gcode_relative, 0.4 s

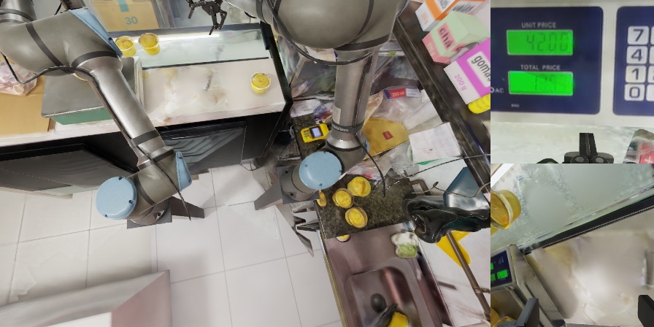R 666 25 201, -12 55 -83, -42 -79 -46, 87. L 729 505 38, -44 -3 -90, -5 100 -1, 0. Camera -113 -3 746, 29 -12 -95, -15 -99 7

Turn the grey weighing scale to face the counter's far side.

T1 G91 G1 X0.0 Y0.0 Z0.0 A0.0 B0.0 C0.0 S87.5
T2 G91 G1 X-3.1 Y-0.4 Z-12.7 A0.1 B1.7 C0.1 S0.0
